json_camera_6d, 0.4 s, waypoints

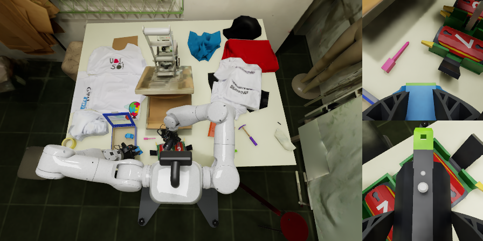R -75 146 1229, -13 66 74, -87 -44 24, 58. L -293 199 1213, 46 -6 88, 60 76 -26, 30. Camera 1343, -1 -32 -95
{"right": {"position": [-0.075, 0.146, 1.229], "rotation": [-0.484, 0.611, -0.627, -0.865, -0.442, 0.238], "gripper": 0.058}, "left": {"position": [-0.293, 0.199, 1.213], "rotation": [0.652, -0.650, -0.390, 0.600, 0.757, -0.260], "gripper": 0.030}}

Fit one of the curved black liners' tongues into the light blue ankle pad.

{"right": {"position": [-0.083, 0.147, 1.225], "rotation": [-0.535, 0.548, -0.643, -0.828, -0.490, 0.271], "gripper": 0.047}, "left": {"position": [-0.293, 0.199, 1.213], "rotation": [0.650, -0.650, -0.394, 0.599, 0.757, -0.261], "gripper": 0.000}}
